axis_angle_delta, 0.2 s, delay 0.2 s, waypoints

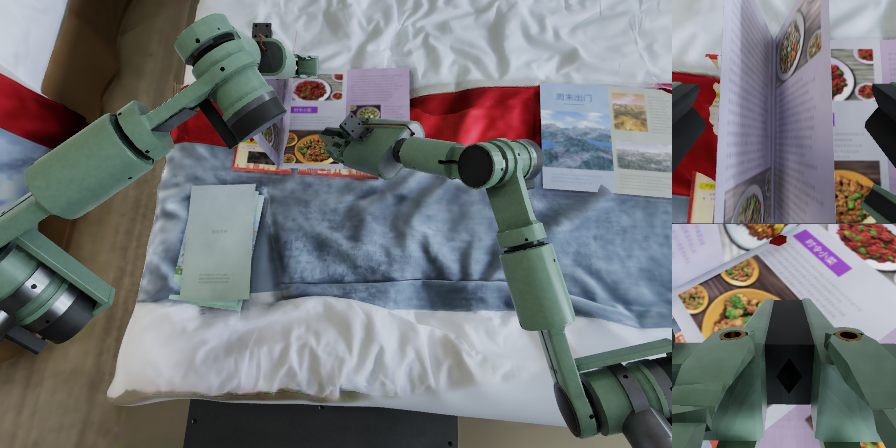R 667 4 43, 44 63 -64, 82 -58 -1, 0. L 739 92 135, 53 2 -85, 3 -100 0, 75. Camera 302 -70 734, 27 7 -96, 7 -100 -6

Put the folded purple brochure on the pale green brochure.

right position: -0.1 -0.1 -0.4; rotation: -0.54 0.42 -0.73 0.3
left position: 0.1 0.0 -0.9; rotation: 0.39 -0.67 0.63 0.5; gripper: 7.5
